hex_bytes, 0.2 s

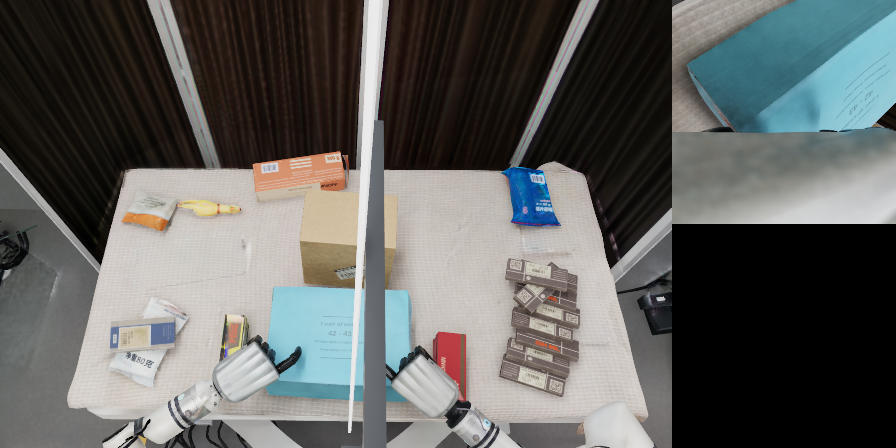R 109 1090 307, -45 76 47, -75 -61 25, 85, tips -23 73 137, -33 144 144, -31 76 88, -43 78 70, -59 76 60. L -121 1092 319, 50 75 43, 77 -61 18, 85, tips 2 73 138, 15 143 149, 19 75 87, 34 77 76, 49 78 63. Camera 1200, -1 87 49, 100 1 0

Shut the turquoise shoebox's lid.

7D57CD7DE8007F880626280080080080080080080080080080080080080080080083D7CC7DE8118237F222E800800800800800800800800800800800800800800800
